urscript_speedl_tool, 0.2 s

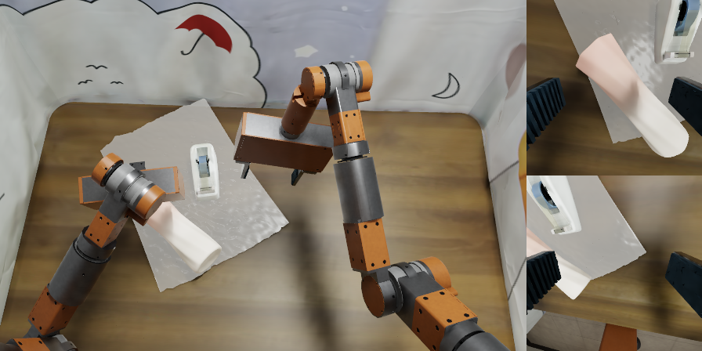R 12 892 405, -20 98 -4, 98 20 -7, 88. L -220 918 366, -3 97 24, 99 0 12, 88. Camera 1055, 0 91 41, 100 0 0

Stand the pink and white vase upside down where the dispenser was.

speedl(in_tool([-0.097, -0.111, 0.075, 0.26, 0.36, -0.76]), a=5) # right
rq_move(1) # right
speedl(in_tool([-0.078, -0.214, -0.070, 0.00, -0.01, 0.02]), a=5) # left
rq_move(0) # left
